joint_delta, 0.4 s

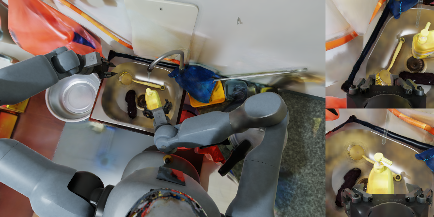R joints -158 -83 83 111 112 13 65, 394 126 47, 60 32 -73, 52 -85 6, 94. L joints -77 -28 141 -101 -60 10 25, 483 340 125, 36 -31 -88, -88 -42 -21, 33. Camera 150 30 1061, 21 5 -98, 23 -97 0

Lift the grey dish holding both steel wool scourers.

R625571587561659338452460 L500500500500500500500499
